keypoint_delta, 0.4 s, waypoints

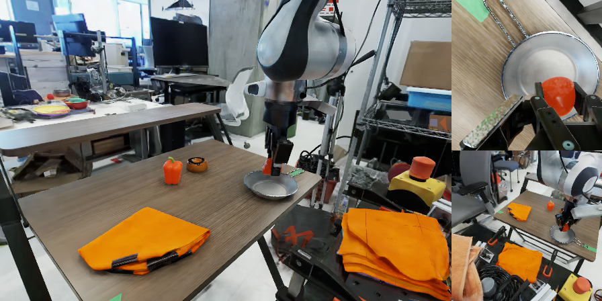R 132 265 570, 0 100 -1, 7 -1 -100, 37. Camera 331, 2 37 93, 100 -5 0

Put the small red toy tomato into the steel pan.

R499506501504499461499499536
